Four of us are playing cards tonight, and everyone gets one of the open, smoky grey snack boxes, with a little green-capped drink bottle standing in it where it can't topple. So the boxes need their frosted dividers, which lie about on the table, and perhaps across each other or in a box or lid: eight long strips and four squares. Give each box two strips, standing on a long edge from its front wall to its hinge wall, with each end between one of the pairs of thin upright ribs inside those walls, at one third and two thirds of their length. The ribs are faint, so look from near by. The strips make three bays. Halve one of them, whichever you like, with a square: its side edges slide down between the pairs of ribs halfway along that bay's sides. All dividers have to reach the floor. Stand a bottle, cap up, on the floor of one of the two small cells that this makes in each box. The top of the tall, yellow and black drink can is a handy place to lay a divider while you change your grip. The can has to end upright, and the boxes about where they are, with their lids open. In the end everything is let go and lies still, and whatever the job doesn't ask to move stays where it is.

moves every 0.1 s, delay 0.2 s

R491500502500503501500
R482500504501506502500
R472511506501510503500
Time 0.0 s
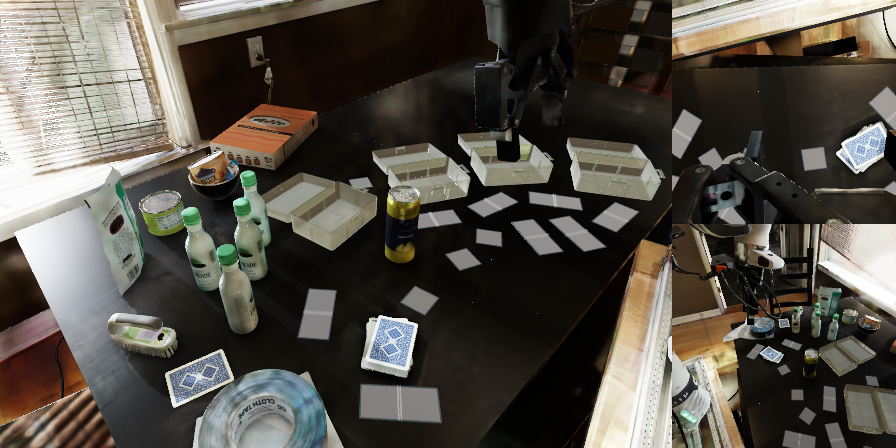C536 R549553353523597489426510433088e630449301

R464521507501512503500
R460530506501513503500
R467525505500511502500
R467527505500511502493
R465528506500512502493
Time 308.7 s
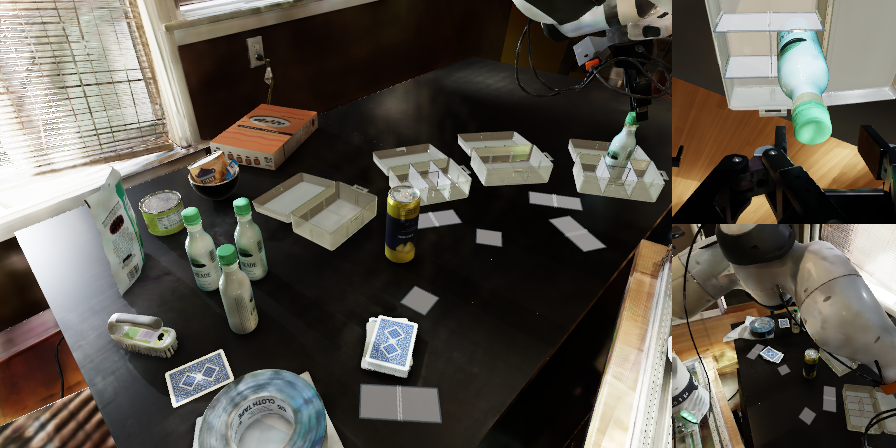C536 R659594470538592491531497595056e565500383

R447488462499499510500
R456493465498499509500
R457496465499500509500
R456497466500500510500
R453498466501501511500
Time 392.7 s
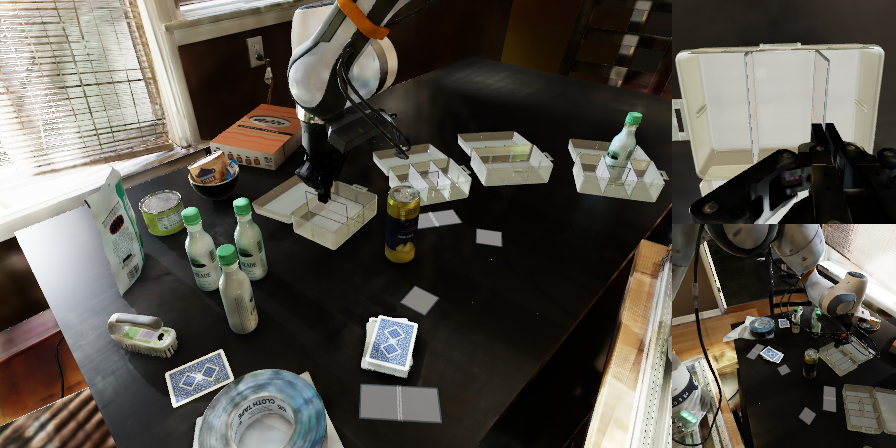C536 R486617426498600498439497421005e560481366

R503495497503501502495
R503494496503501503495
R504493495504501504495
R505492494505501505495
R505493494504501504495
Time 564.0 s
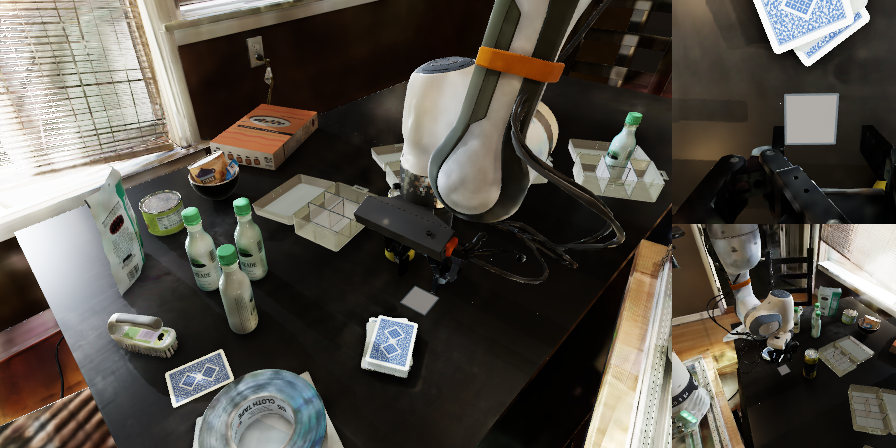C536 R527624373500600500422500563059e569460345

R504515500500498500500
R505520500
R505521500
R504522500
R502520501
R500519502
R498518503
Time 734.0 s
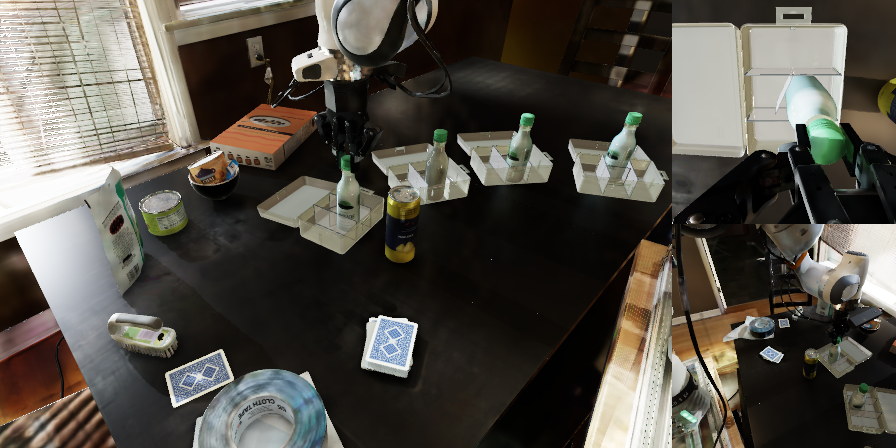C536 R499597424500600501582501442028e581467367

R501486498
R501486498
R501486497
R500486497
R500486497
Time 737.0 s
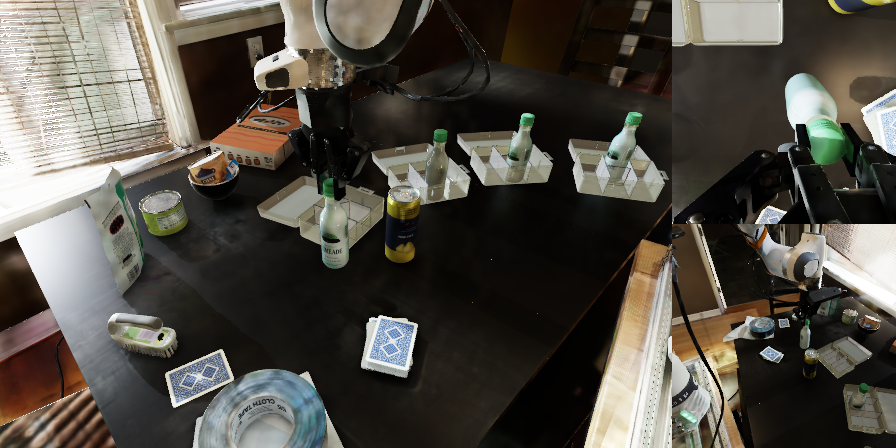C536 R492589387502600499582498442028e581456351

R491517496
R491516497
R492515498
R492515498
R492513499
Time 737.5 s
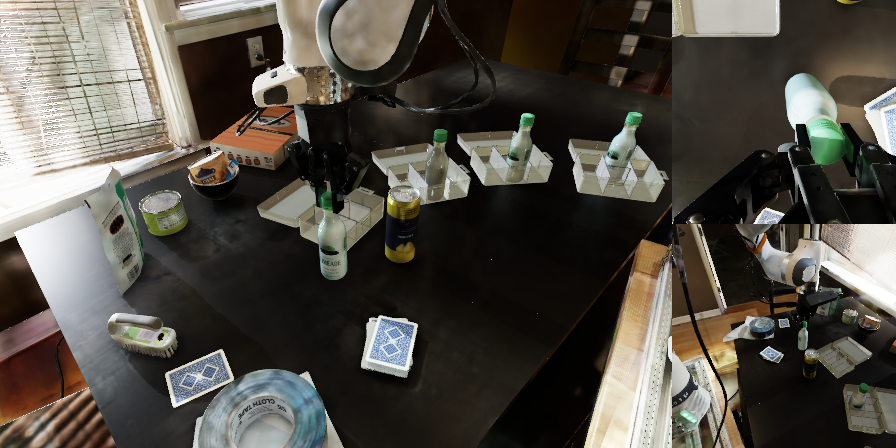C536 R491593384502600499582498442028e580458352

R493511500
R493509501
R493507502
R493506503
R494506503
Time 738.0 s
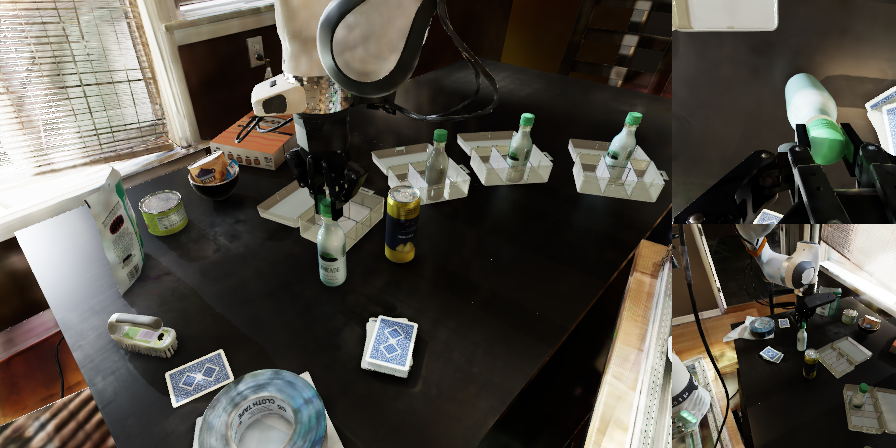C536 R491595383502600499582498442028e579458353

R494506503
R495506502
R497505501
R498503500
hold
hold
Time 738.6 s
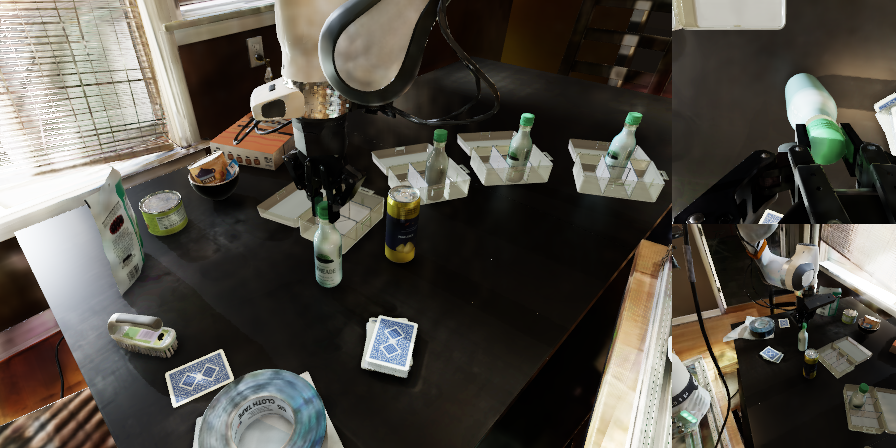C536 R489596383500600500582500442028e578459353

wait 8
R500501501
R500503501
R500505501
R500508501
R499510500
R499512499
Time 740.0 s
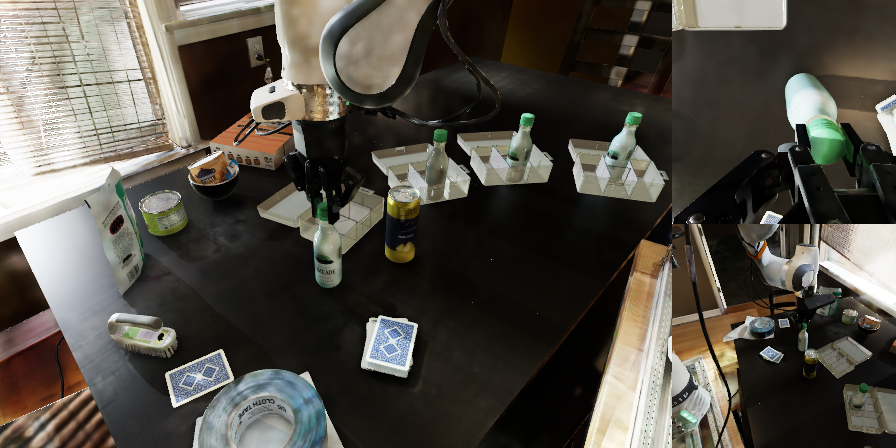C536 R489597384500600500582500442028e577459354

R499510498
R499508498
R499506499
R498505499
R498504499
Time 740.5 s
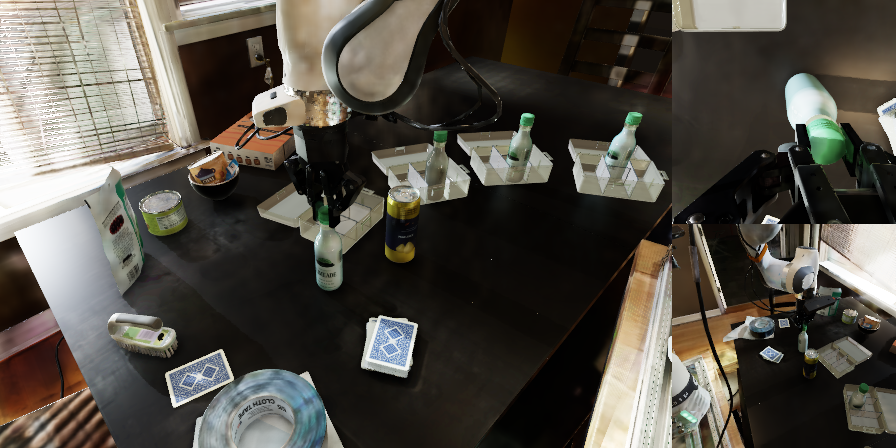C536 R489599384500600500582500442028e577460354

R499504499
R499503500
hold
hold
hold
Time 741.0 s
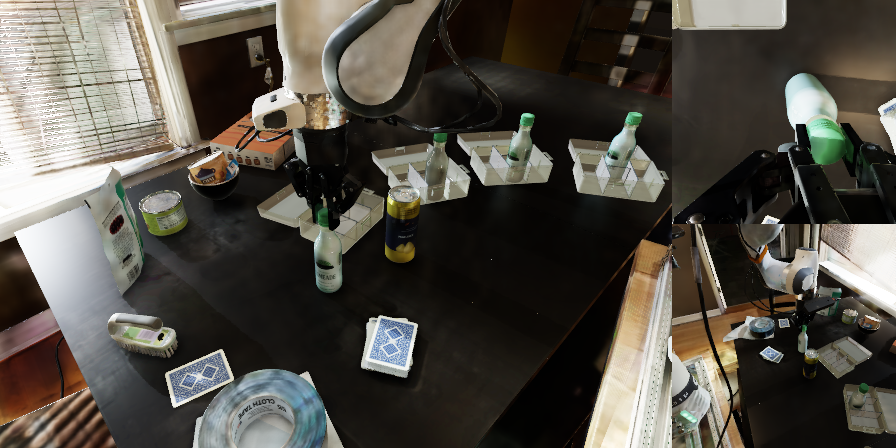C536 R489600383500600500582500442028e576461355

R499501500500500500528
R499501500500500500528
R499501500500500500528
R500501500499500500520
R500501500499500500511
hold
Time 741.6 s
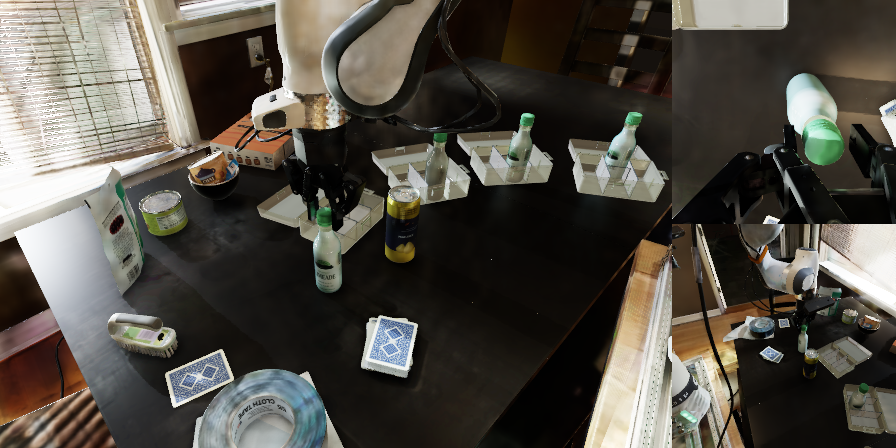C536 R489600384500600500582500442049e576461355

hold
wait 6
R501496500
R501493499
R501481499
R502470498
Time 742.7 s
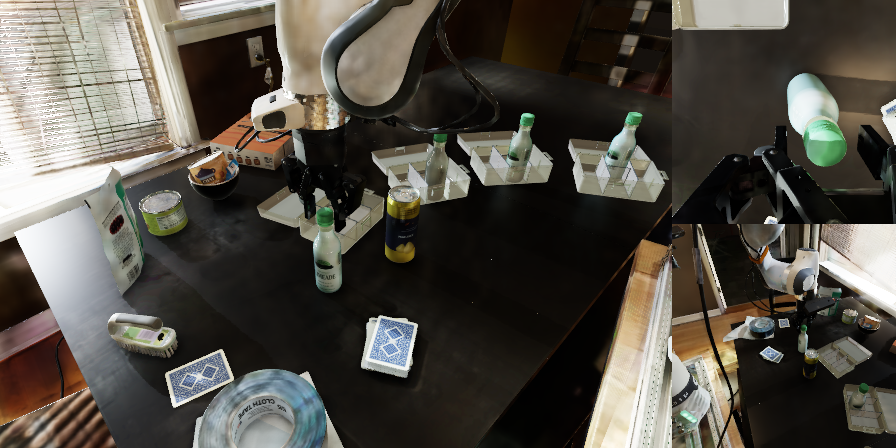C536 R489600384500600500581500442056e576461355

R504462505
R508457512
R512467525500499497493
R514478534500499497493
R515488538499499498494
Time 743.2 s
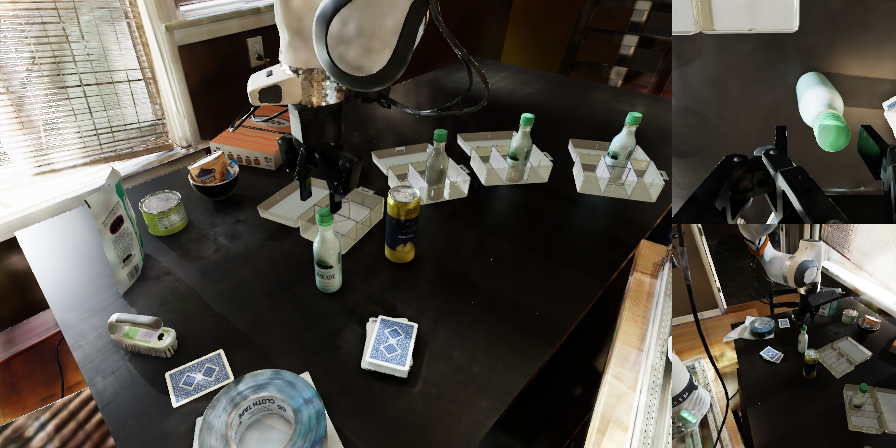C536 R487592387498600500581502442055e579459353

R514496541498499498495
R512501543498499498495
R509503543498499498495
R507513540498499498495
R506522538498499498495
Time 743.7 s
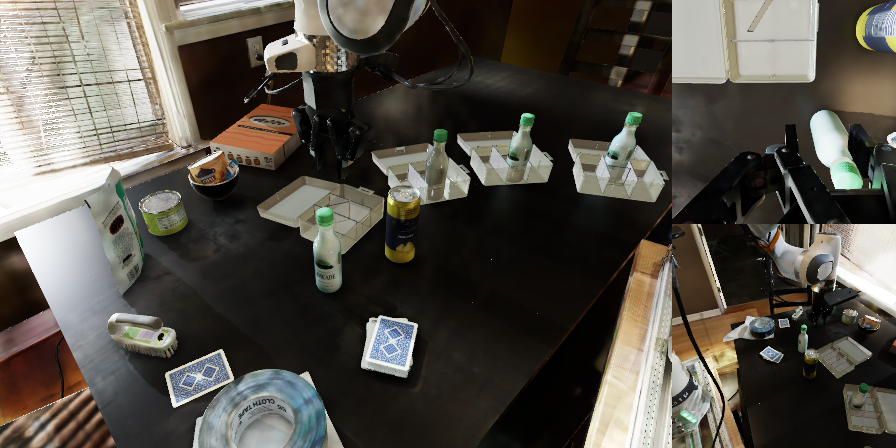C536 R492587404498600502581503442043e582459356

R506529535498498497500
R505537531499498497495
R503541528499498498494
R501541525
R498531519
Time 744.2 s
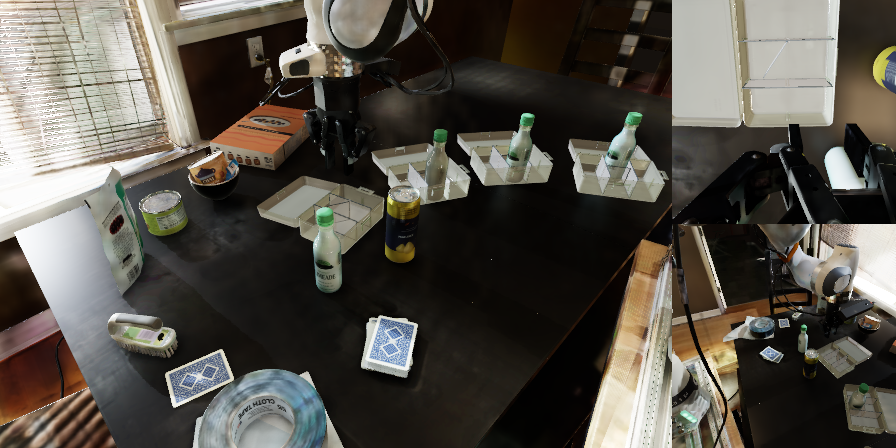C536 R495595417499600500581500441035e580465365

R496527516501498500495
R495522513501498500495
R495520511502497500500
R496518510502497500500
R496516509502498500500
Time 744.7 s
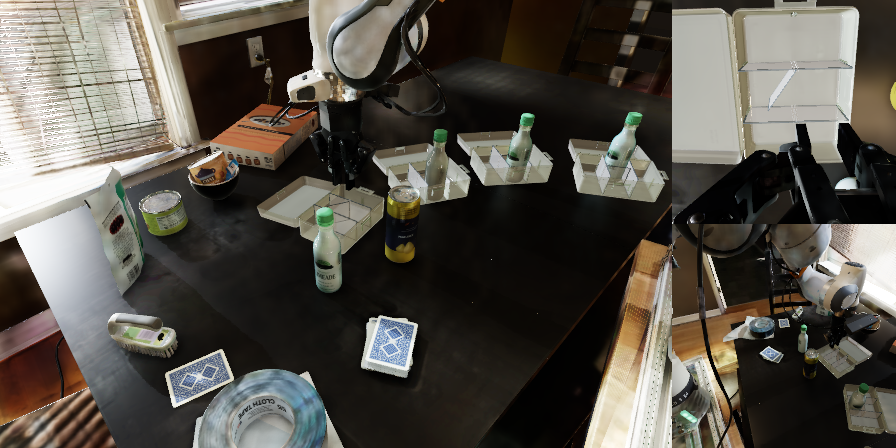C536 R496607423500600498581499441027e578473372

R496514507
R496512507502498500500
R495511506502498500500
R496510506502497500500
R496509506502497500500
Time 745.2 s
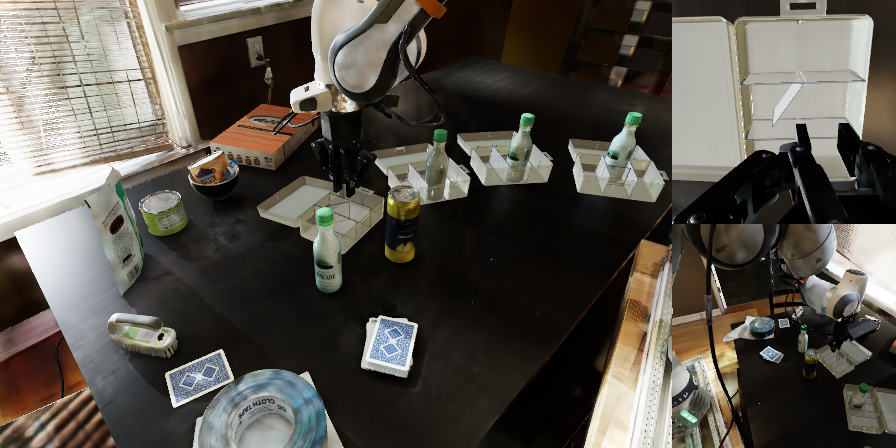C536 R497612425500600498581499441027e577476375

R496507505503497500500
R496505504503498500500
R496503503502498500500
R496501502
R496501502
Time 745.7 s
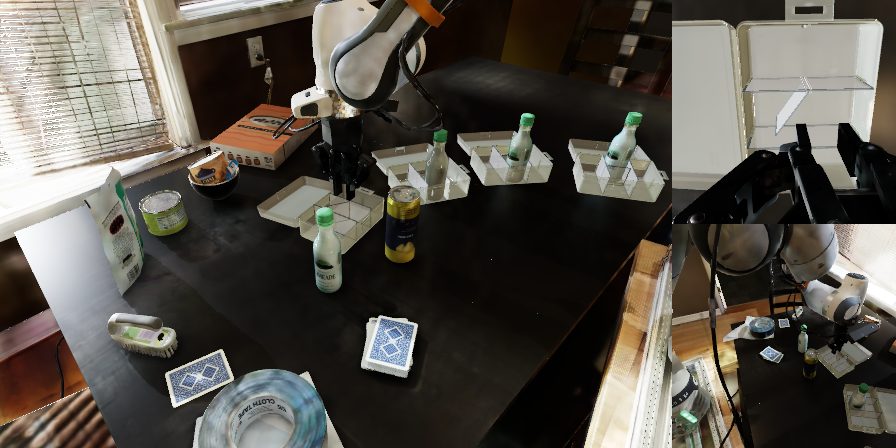C536 R496615426500600498581499441027e576478376

R496501502
R497501501
R498501501
hold
hold
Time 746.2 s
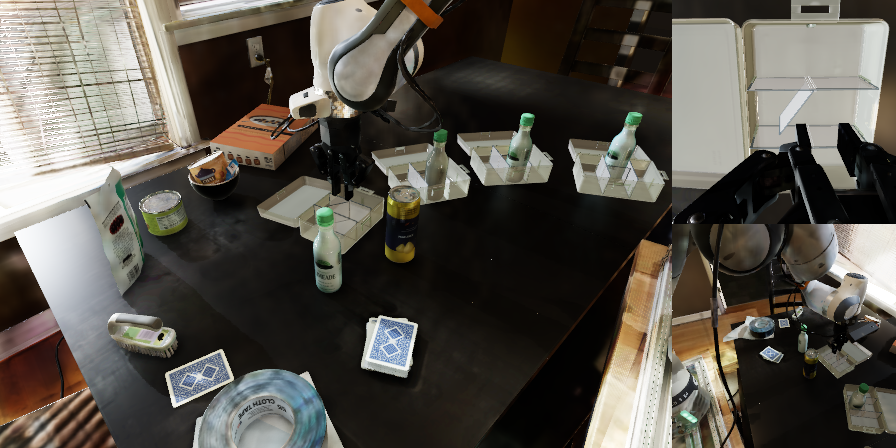C536 R496615426500600499582499442027e575478376

hold
hold
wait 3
R498500501500508500500
R497501502500516500500
R495502504500523500500
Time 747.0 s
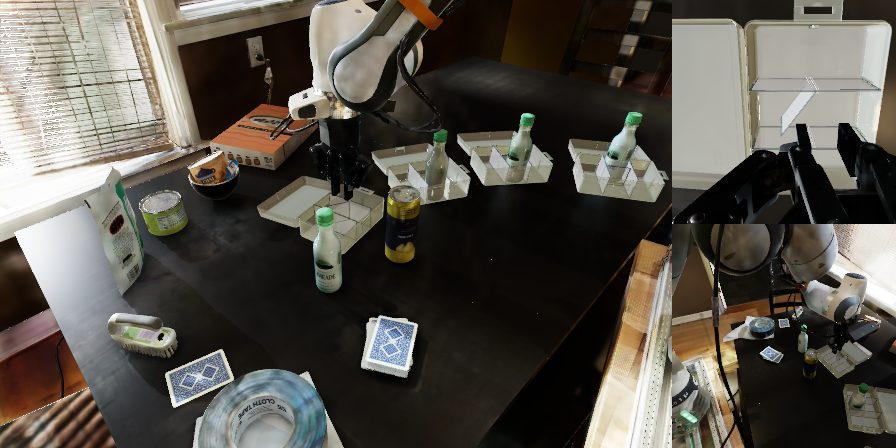C536 R495615427500600500582500442027e575479376

R493503503500527500500
R492503502499528500500
R491503501498529500500
R492504501498530500495
R493505501498530500495
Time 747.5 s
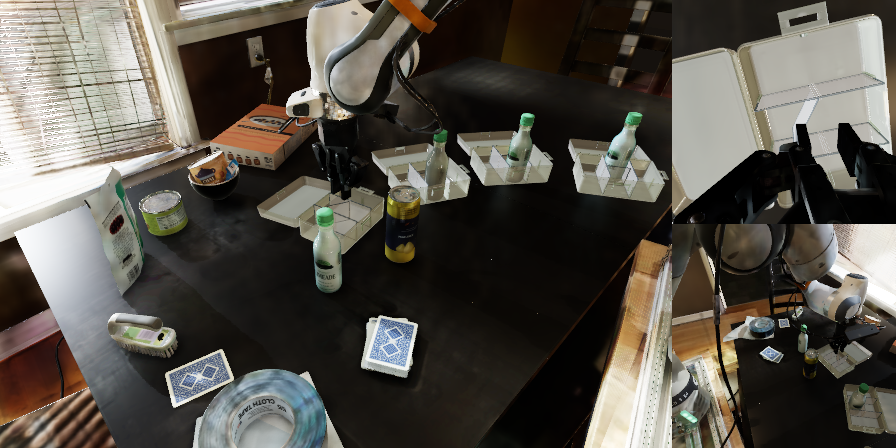C536 R494616429501600501565501424027e573480376

R495507500498525500495
R496508498498519500500
R496509498498515500500
R496510498498513501500
R496507498498510501500
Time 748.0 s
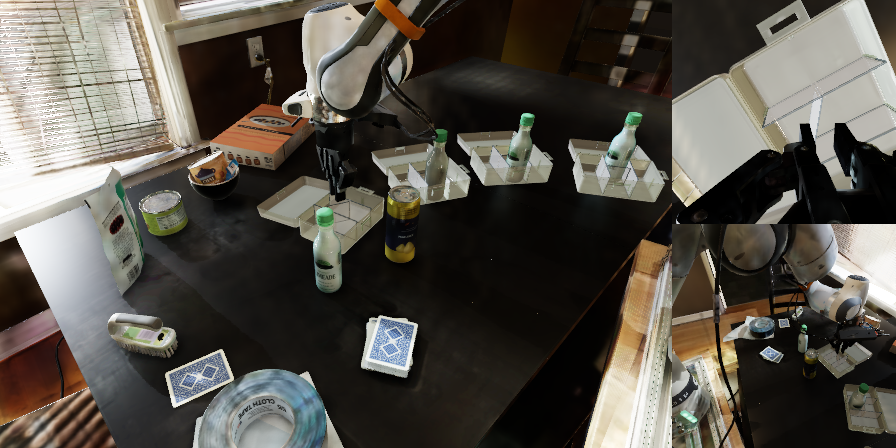C536 R493618430501600501542501409022e570482375

R497505497498507501500
R497502497498505501500
R497500497498505501500
R497499497498505501500
R497499497498504501500
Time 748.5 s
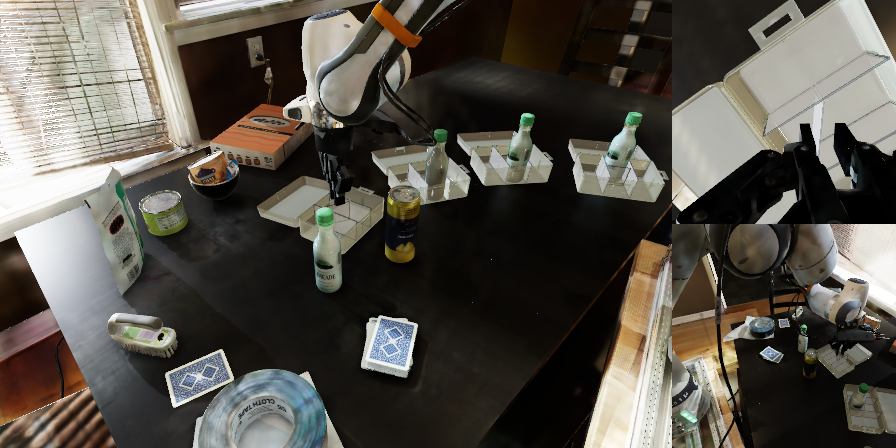C536 R493620430501600501536501407022e569483376

R498499497499503500500
R499500498
hold
hold
hold
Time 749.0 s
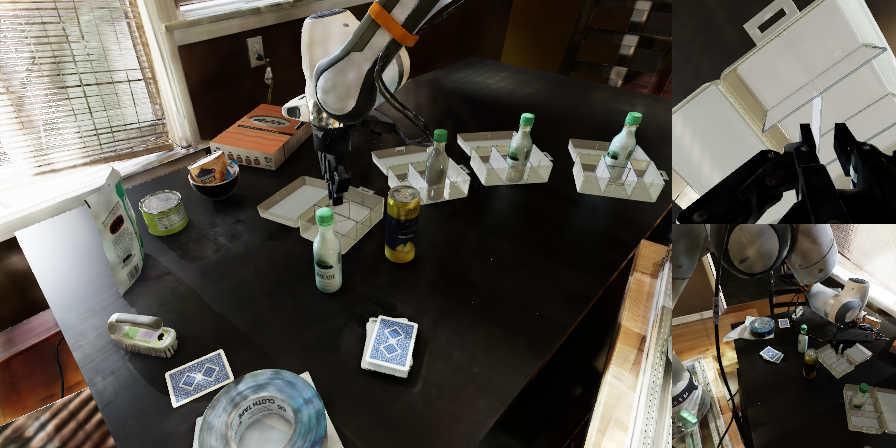C536 R492620430500600500533500406022e568483375

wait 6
R501503499
R501506499
R501506499
R501508500
R500509501
R500508501
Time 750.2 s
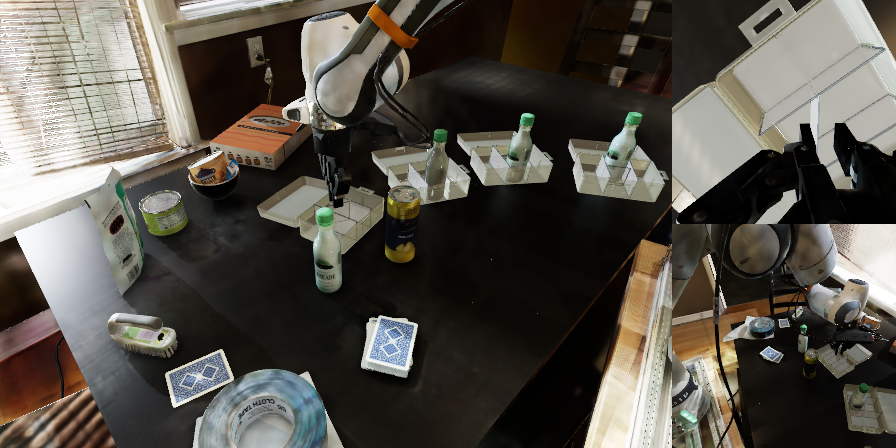C536 R492621429501600499533499405022e568484375

R499509502
R498509502
R498508502
R498506502
R498504503
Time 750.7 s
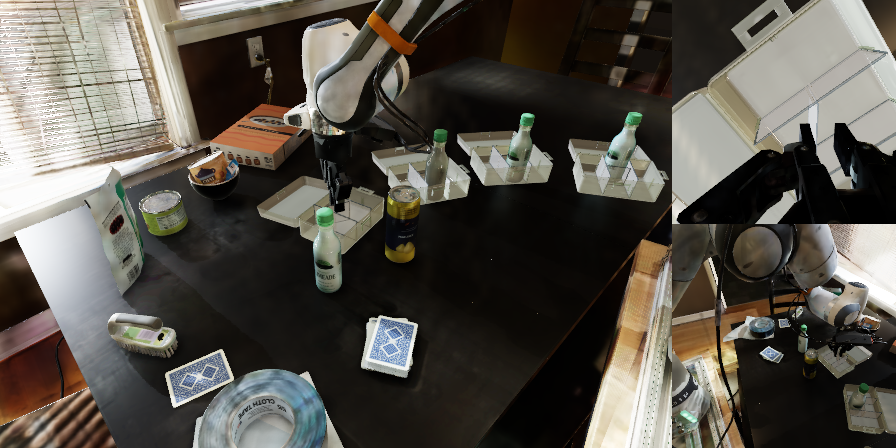C536 R493624429502600499532498405022e567485376

R497502503
R497501503
R498501503
R499501502
R500501502
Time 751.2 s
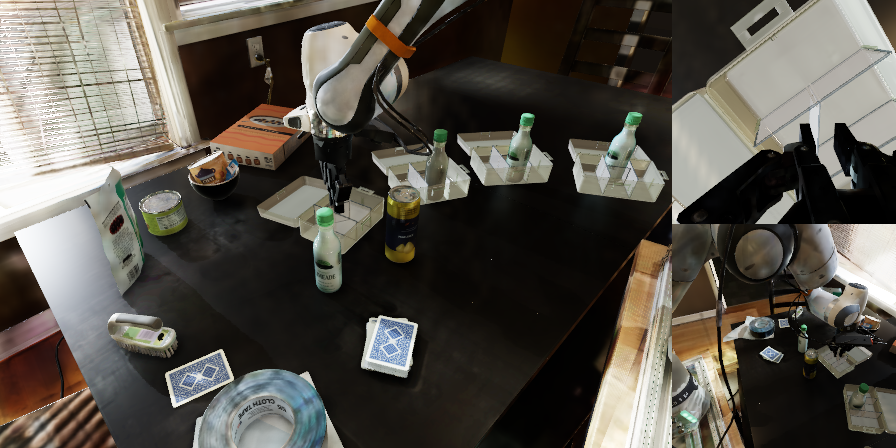C536 R492625429501600499532498405022e567486376

hold
hold
hold
R501500500500500500478
R500500500500500500478
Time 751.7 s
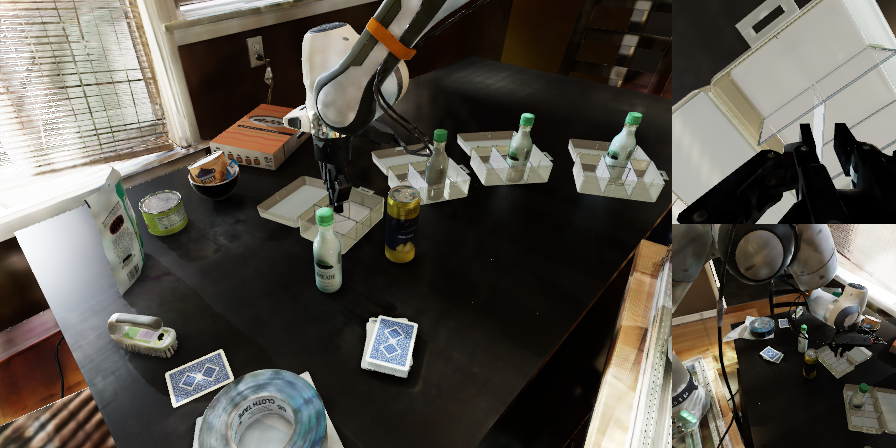C536 R492625430501600500533499406022e567486376

R500500499500500500481
R500500499500500500491
hold
hold
hold
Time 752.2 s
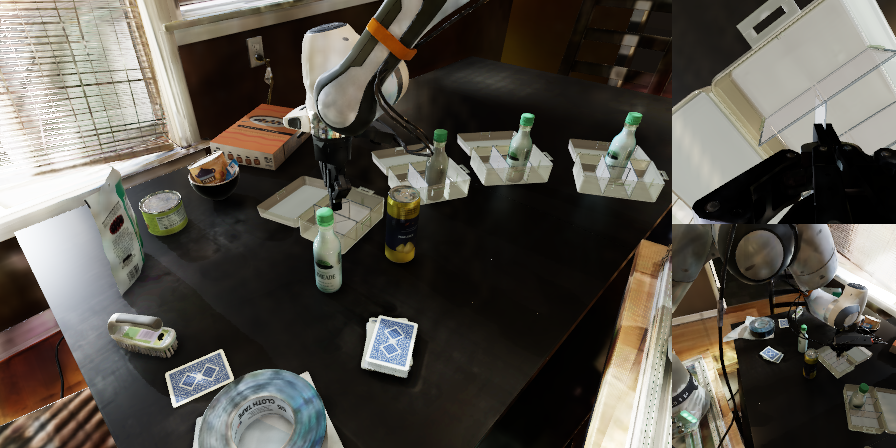C536 R492625430501600500533500406001e567486376

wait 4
R500498499
R500497499
R500497499
R500497499
R500497499
R500497499
R500497499
R500497499
R501497499
R501497500
R501497500
R501498499
R502499499
R502500499
R502500498
R502500498
R502496499
R502492499
R502488499
R502485499
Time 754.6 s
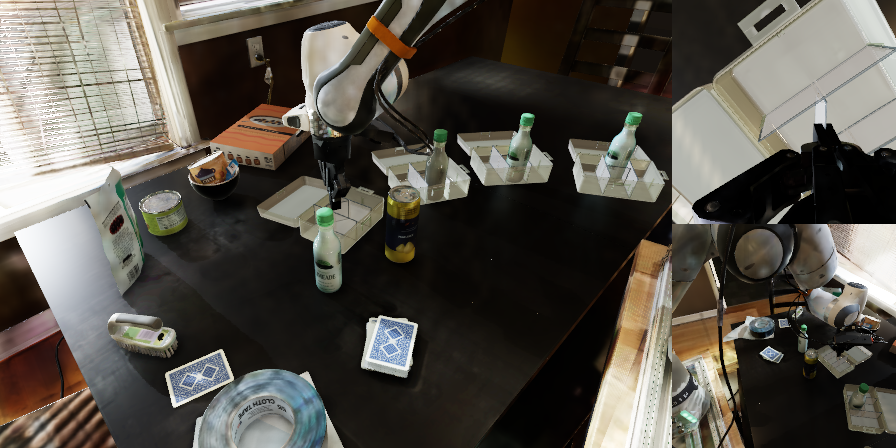C536 R492624430501600500533500406002e567486376

R503484498
R503484498
R504484497
R504485497
R504485496
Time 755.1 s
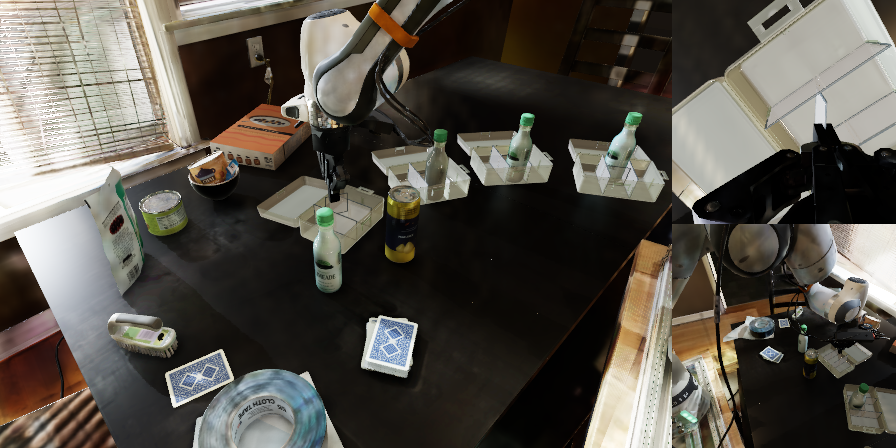C536 R491619430500600502533502406002e568483375

R504485496497501499498
R504485496497501499498
R503484496497501499498
R503484496497501500498
R503484495497501500498
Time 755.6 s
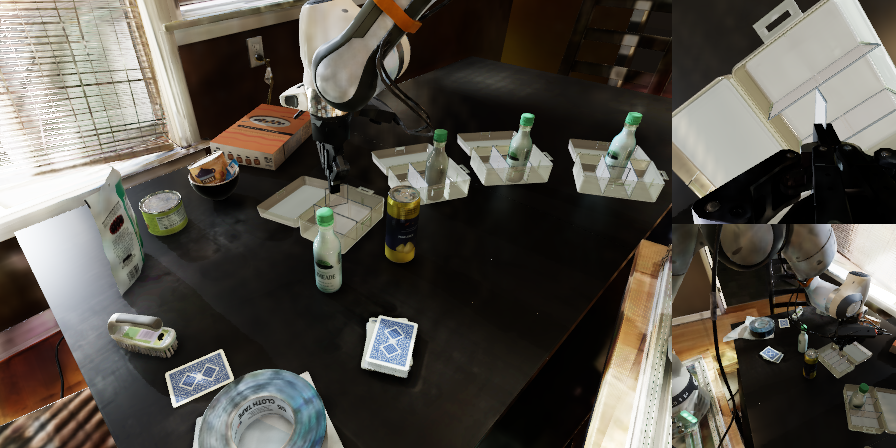C536 R491614431500600502533502406002e569480374

R503485495497501500498
R503485494497501500498
R503489493497493499498
R504493491497486499498
R505497491497480499498
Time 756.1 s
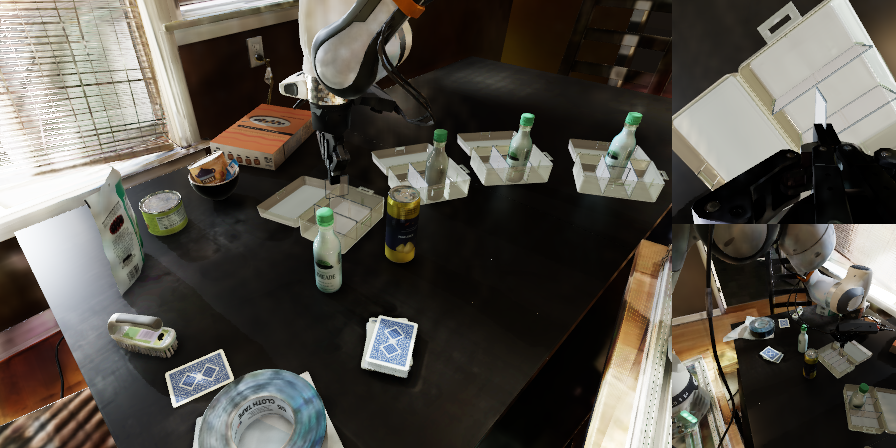C536 R492609431500600503533502406002e571477372

R506499492497476500498
R507500493498475499498
R508500495498474499498
R507500495499473499498
R506500495499473500498
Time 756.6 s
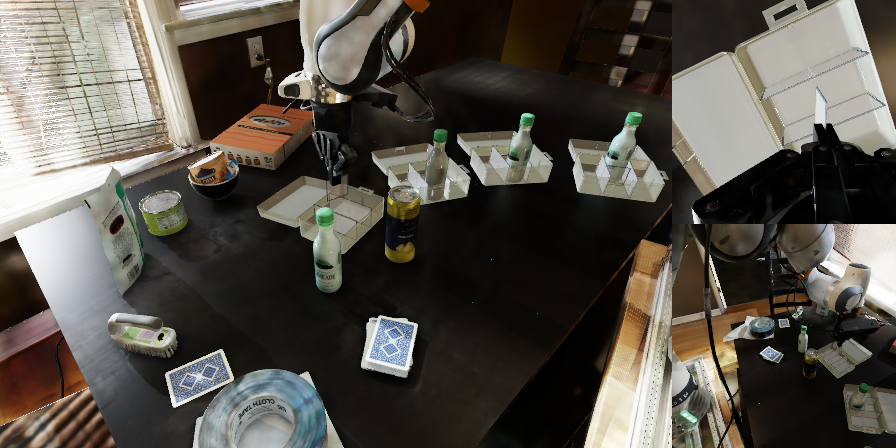C536 R492608428500600501554501416002e573476372

R506499495499473500498
R506499496499473500498
R505499498500480500498
R503499500500488500498
R502499500500493500498
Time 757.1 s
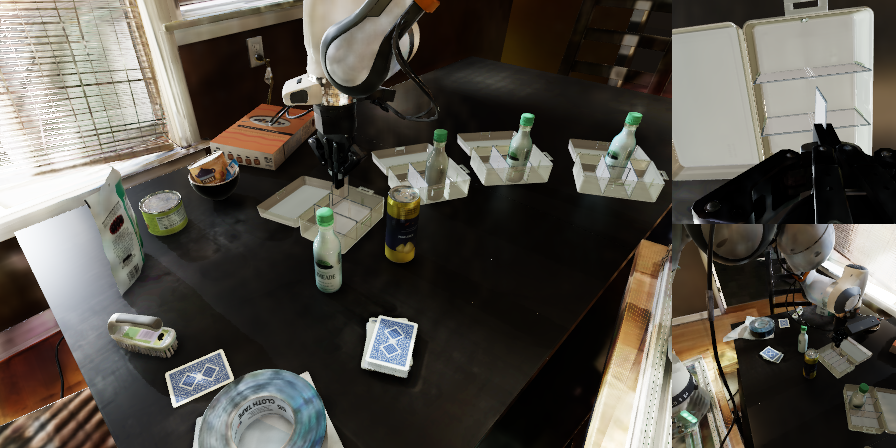C536 R494609426500600500577500436002e575475373

R501499501500495501498
R501499501500496501498
R501499502500497501498
R500499502
R499499502
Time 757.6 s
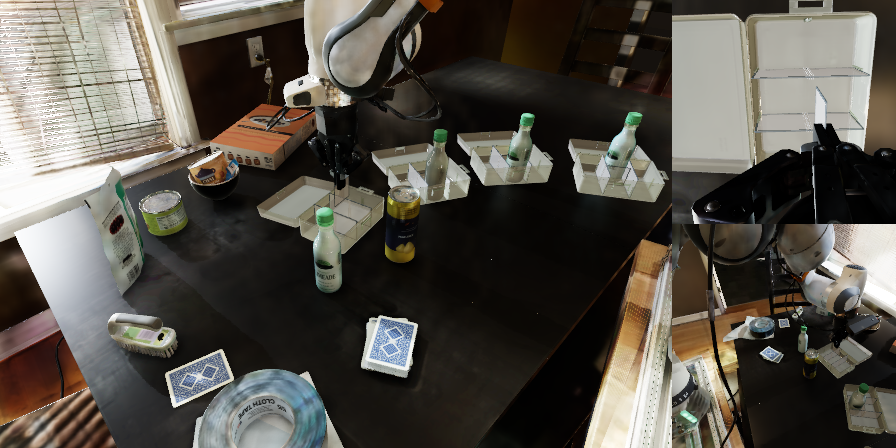C536 R495609425501600500581499441002e576475374

hold
hold
hold
hold
hold
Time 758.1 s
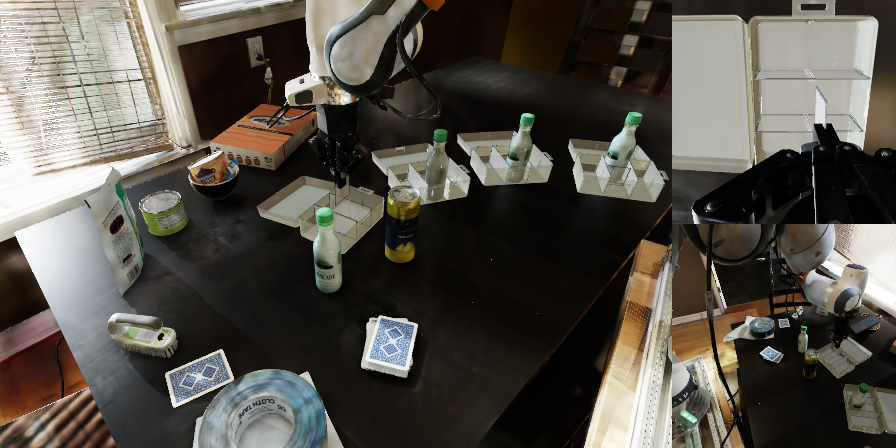C536 R495608426500600500582500443002e576475374

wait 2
R500502500
R501503500
R501505500
R501506501
R501506502501501499498
R500507502
R500506503
R499506503
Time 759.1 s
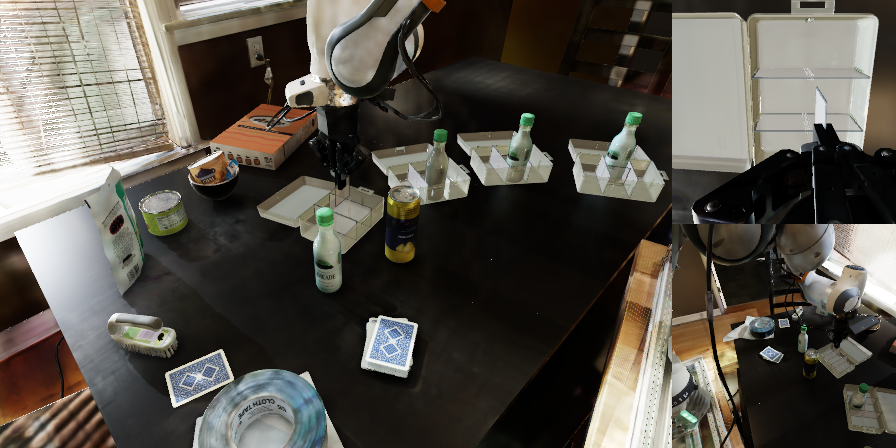C536 R495609425500600500582500443002e576475374

R499506503
R499506503
R499506503
R499505503
R499505503
R498504502
R497502502
R497500501
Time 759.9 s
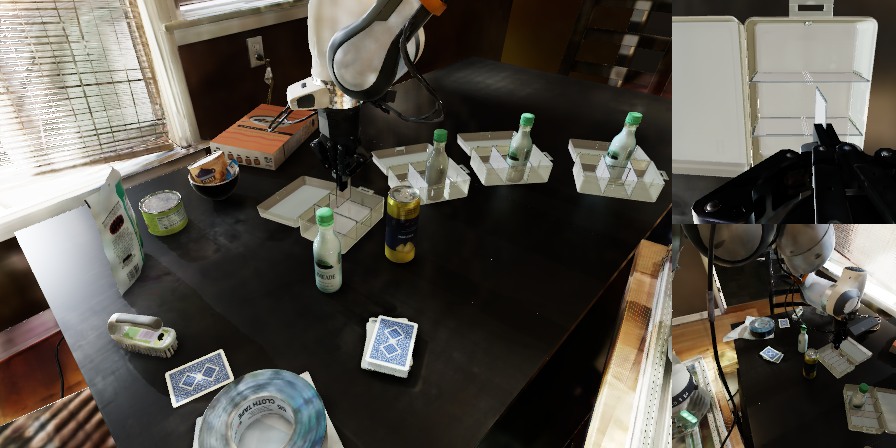C536 R496610426500600501582500443002e576475374

R497499502
R498499503
R499499502
hold
hold
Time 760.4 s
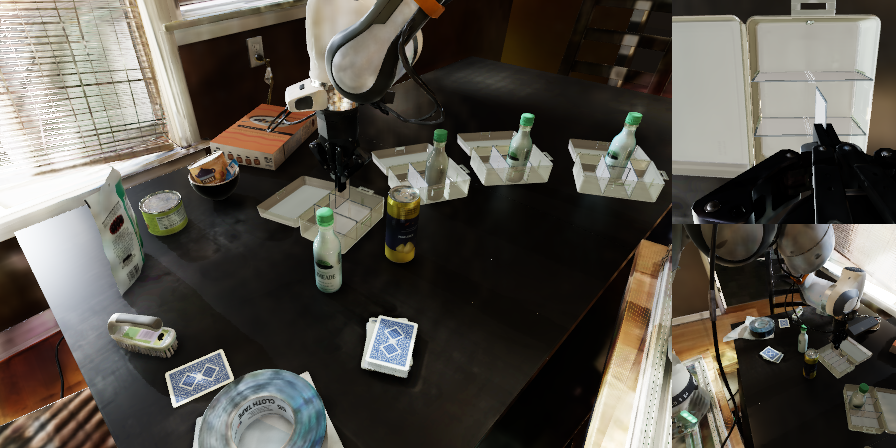C536 R495610426500600501582500442002e575476374

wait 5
R501502500
R500504500
R500504500
R500503500
hold
hold
hold
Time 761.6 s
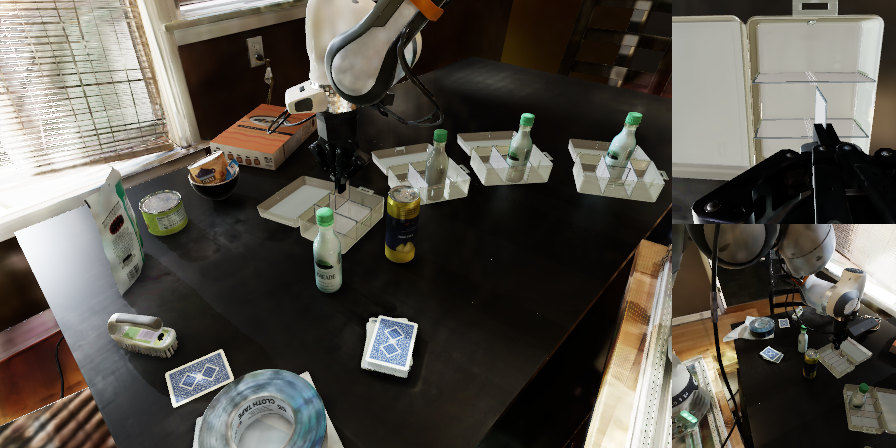C536 R495611426501600501582500442002e575476374

hold
R501503500
R501506500
R501506500
R500505500
R499504500
R499504500
R499504500
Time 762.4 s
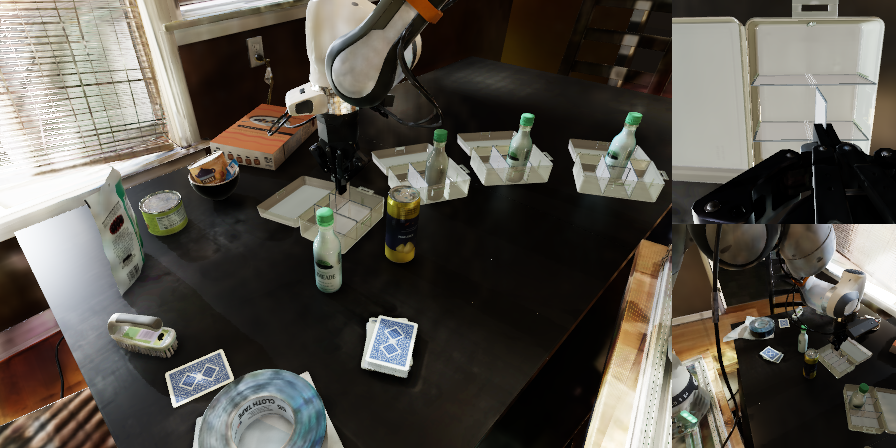C536 R495612426501600501582500442002e575477375

R499504499
R499504499
R499504499
R500504499
R500503499
R500503499
R500503499
R500503499
R500503499
R500500499
R500496499
R500491499
R500486499
R500487499
R500487499
R500487499
R500487499
R500487499
R501488498
R502489497
R503492496
R505495495
R505499495
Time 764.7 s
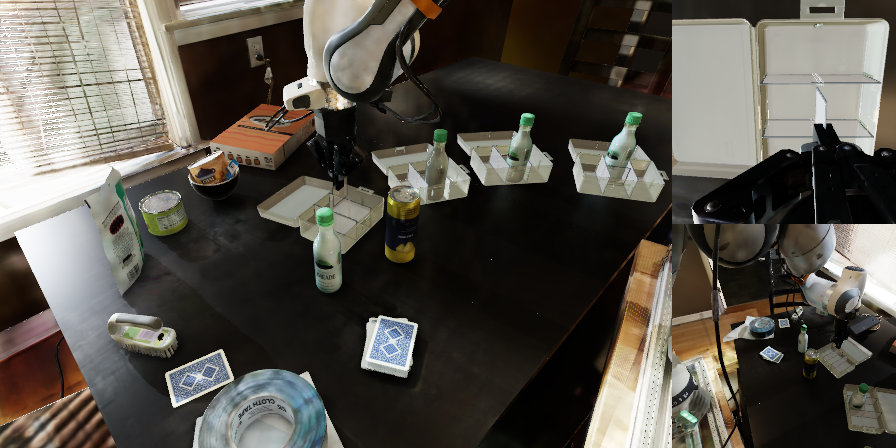C536 R494610427500600502582501442002e575476374

R505501496
R503502497
R502501498
hold
hold
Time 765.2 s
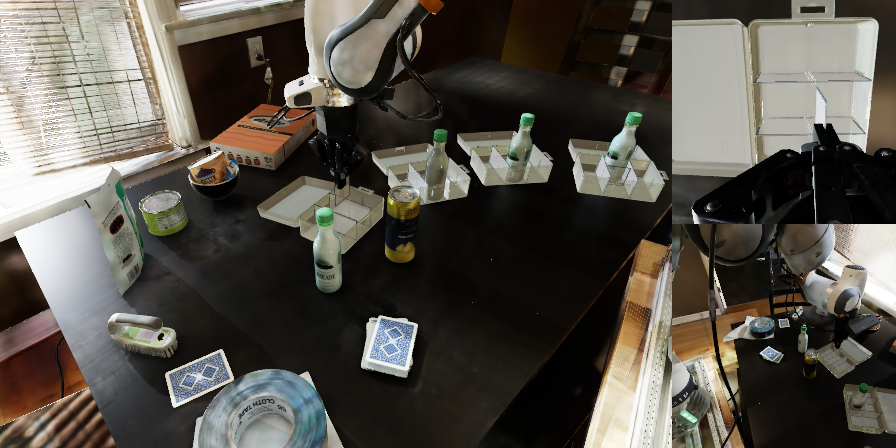C536 R495609426501600501581500441002e576475374

hold
hold
hold
hold
hold
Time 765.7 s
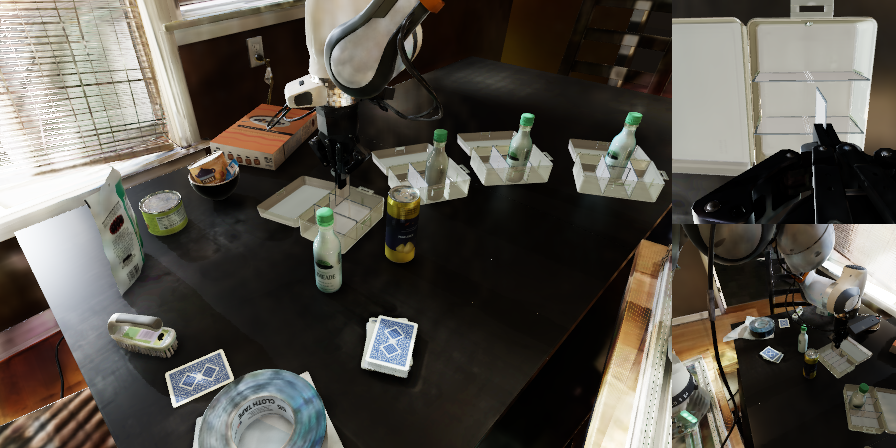C536 R495609426501600501582500442002e576475374

R499501501
R499502501
R499503501
R499504501
R499505501501500501498
R499505501
R498505502
R498504503
R497504503
R497504503
R497504503
R497504503
R498504503
R499503503
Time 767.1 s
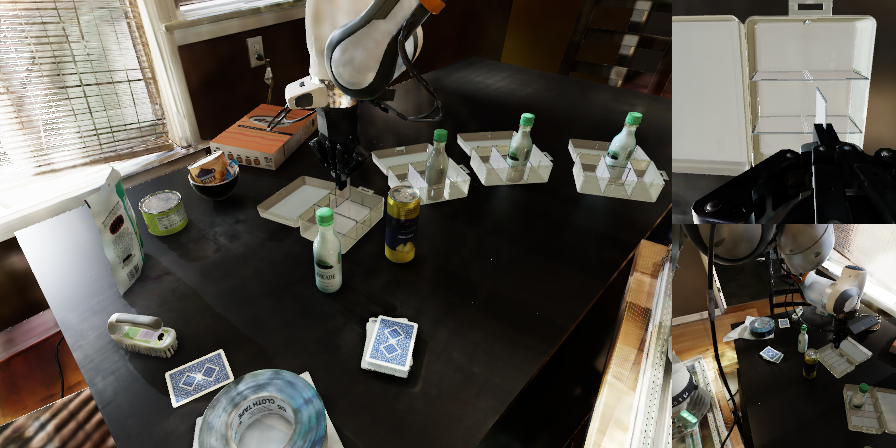C536 R495609425501600501582500442002e576475374

R499503503
R499502502
R499501502
hold
hold
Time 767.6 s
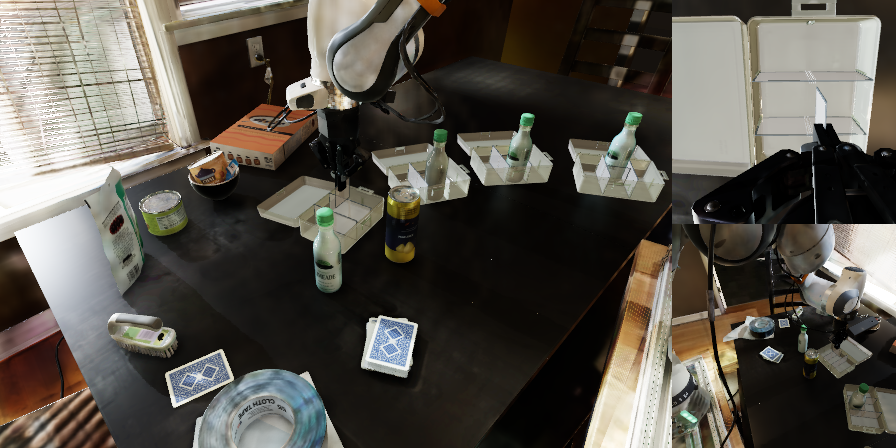C536 R495610426500600501581501442002e576475374

hold
hold
hold
hold
hold
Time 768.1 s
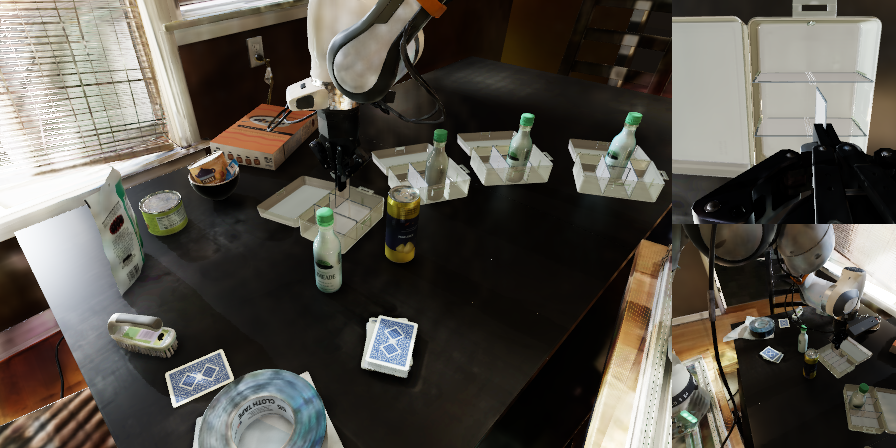C536 R495610426500600502582501443002e576475374

R499502501
R499505500
R499505500
R499504500
R499503500
R499501501
